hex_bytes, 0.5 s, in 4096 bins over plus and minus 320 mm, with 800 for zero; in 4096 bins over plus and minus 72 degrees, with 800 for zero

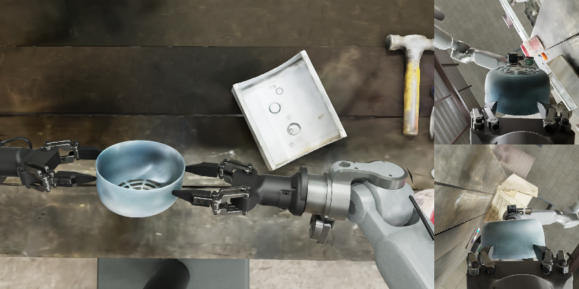R -76 609 -31, -99 6 11, -10 -86 -50, 72. L -212 607 -8, 100 -7 -5, 8 86 50, 72. Camera 804, -4 100 4, 100 4 0

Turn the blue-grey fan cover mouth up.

86175E80D89197F59735D85D8A87F57EE9E0A7A361
